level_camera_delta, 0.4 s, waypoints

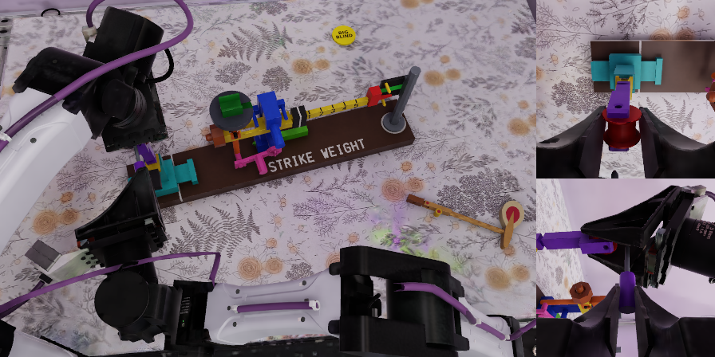R -177 598 274, -32 -2 95, 3 -100 -1, 14. L -194 631 362, -13 88 46, 96 1 27, 29. Camera 813, -1 91 42, 100 1 0

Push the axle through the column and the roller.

R500524500499499493486 L500499501501500500471
